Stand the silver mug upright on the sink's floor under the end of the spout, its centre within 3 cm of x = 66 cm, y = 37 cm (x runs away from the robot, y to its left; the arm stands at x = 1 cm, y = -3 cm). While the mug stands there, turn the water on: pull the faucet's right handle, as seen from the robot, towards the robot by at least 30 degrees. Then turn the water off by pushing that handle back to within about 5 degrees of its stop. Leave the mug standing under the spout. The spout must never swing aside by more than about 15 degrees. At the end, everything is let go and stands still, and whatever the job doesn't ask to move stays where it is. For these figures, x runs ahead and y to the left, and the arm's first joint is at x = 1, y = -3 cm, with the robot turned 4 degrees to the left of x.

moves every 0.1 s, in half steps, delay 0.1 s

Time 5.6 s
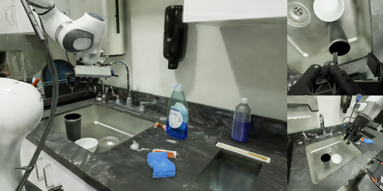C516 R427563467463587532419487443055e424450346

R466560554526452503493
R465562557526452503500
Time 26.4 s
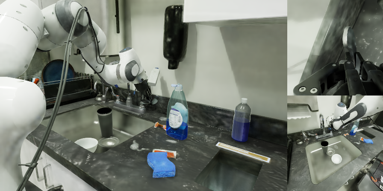C516 R512592521535588531474541412013e434493407

R488500474517542517490
R487500472518546515490
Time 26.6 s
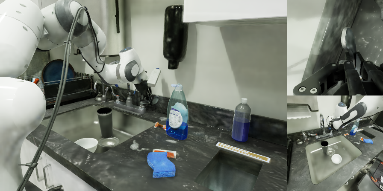C516 R511592520535589531466542416014e434492407

R484500469518548515490
R482500468518548515490
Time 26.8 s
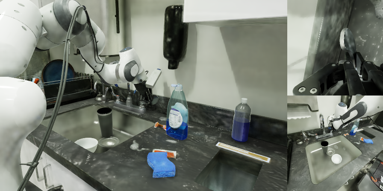C516 R511592519535589530457544421015e433492407

R479500469520548516490
R479500469519546518490
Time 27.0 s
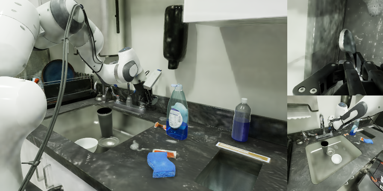C516 R510592518535589530448545428015e431491407

R477500470519546518490
R476500472519546518490
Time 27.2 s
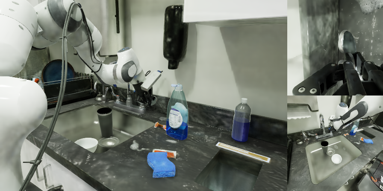C516 R509592517535589530440546435016e430490406

R474500472520546516490
R477500475515536512490
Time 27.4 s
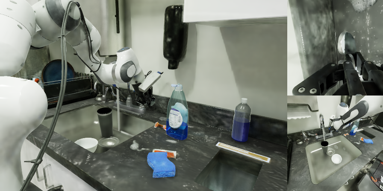C516 R508592516535589530433546443016e428490406

R476500477515536512490
R476500477516538514490
